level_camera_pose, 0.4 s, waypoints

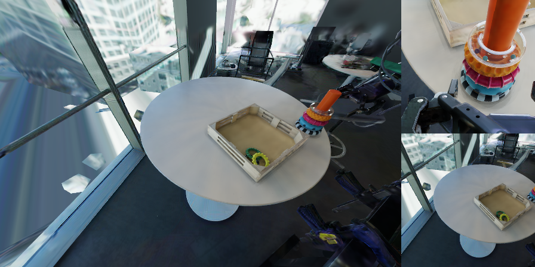R 579 336 475, -78 61 -14, -20 -3 98, 88. Camera 449, 1 72 70, 100 -1 0
R645584369422561486480497598088

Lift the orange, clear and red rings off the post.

R643585369419558486483500599088
